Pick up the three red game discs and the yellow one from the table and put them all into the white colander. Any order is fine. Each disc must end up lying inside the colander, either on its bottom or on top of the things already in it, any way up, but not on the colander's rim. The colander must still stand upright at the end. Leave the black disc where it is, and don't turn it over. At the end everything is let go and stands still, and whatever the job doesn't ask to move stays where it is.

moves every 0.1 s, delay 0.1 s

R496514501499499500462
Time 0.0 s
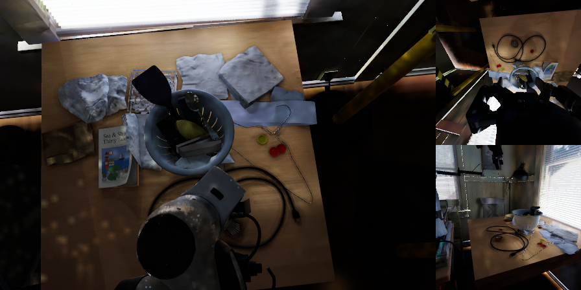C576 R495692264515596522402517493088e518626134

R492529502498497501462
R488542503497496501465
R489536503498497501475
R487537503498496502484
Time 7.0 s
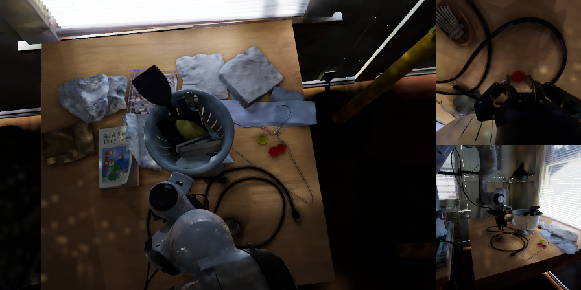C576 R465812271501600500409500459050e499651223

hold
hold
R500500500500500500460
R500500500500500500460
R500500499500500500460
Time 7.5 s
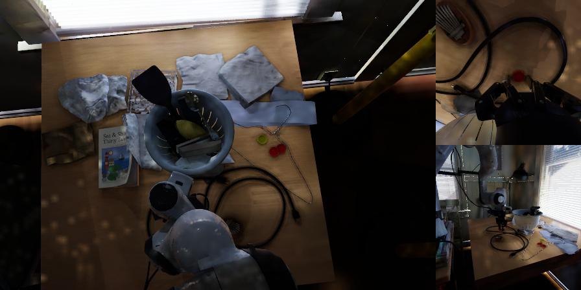C576 R465811272500600500409501459038e499651223

R501499497500500500462
R501500496499500500470
R501500496499500500470
R501500496499500500470
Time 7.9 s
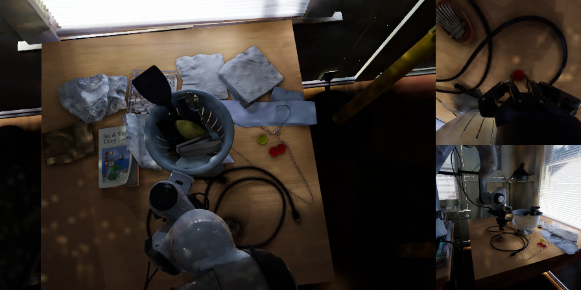C576 R465811272500600500409501459031e500650222

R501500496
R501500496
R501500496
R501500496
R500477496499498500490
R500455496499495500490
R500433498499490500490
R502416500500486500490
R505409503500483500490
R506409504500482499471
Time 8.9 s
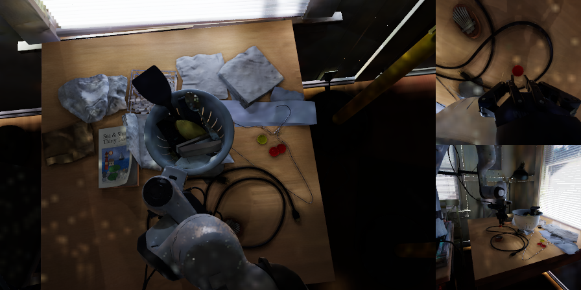C576 R462794274499600500414500450021e505641214

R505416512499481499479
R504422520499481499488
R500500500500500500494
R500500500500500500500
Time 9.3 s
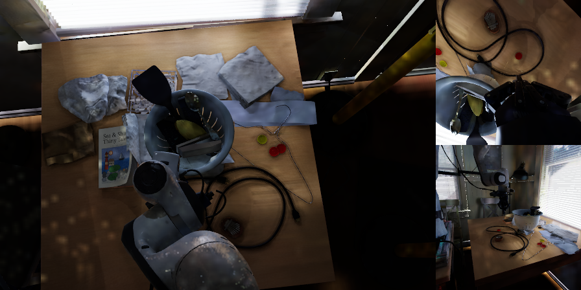C576 R463775279501600502422502438000e509632204

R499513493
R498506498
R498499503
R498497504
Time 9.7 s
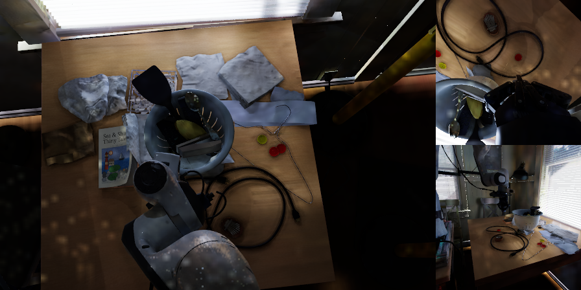C576 R463777277501600499421501439000e509633204

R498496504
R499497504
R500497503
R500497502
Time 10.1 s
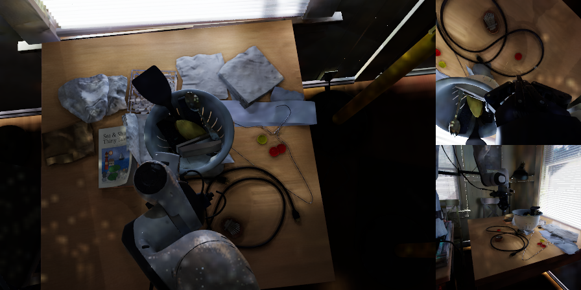C576 R463777277501600501421501439000e509633204

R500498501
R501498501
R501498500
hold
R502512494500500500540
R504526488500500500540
